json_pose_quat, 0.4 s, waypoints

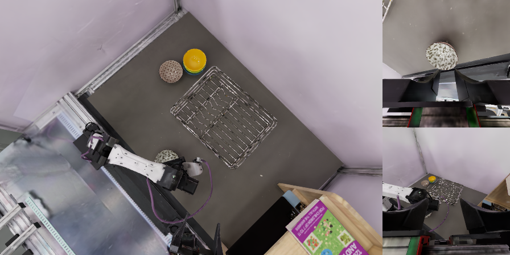R 155 -215 473, 86 52 0, 52 -86 0, 89. L 166 -25 119, 22 13 -97, -42 -88 -21, 38. Camera 238 -79 1199, 11 11 -99, 73 -68 0
{"right": {"position": [0.155, -0.215, 0.473], "rotation": [0.190, -0.680, -0.189, -0.682], "gripper": 0.089}, "left": {"position": [0.166, -0.025, 0.119], "rotation": [0.087, -0.966, 0.225, -0.091], "gripper": 0.038}}

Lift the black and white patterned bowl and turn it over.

{"right": {"position": [0.155, -0.216, 0.473], "rotation": [0.189, -0.681, -0.189, -0.682]}, "left": {"position": [0.142, -0.037, 0.110], "rotation": [0.110, -0.961, 0.248, -0.062], "gripper": 0.039}}
